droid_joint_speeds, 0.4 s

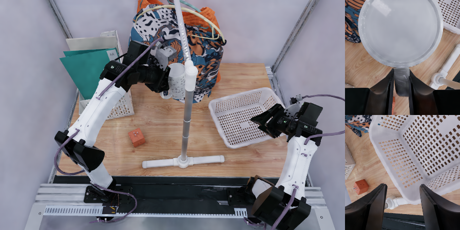R joints -31 58 56 -51 -38 19, 250 -317 210, 72 29 -63, -30 -69 -66, 45. L joints -29 96 114 -59 19 9, 345 58 326, 46 -63 -63, -75 -65 10, 14. Camera -168 22 956, 52 1 -86, 1 -100 -1

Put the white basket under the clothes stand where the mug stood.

[-0.27, 0.73, 0.44, -0.43, 0.40, 0.18, 0.45, -0.01, -0.01, -0.01, 0.01, -0.04, 0.09, 1.00]
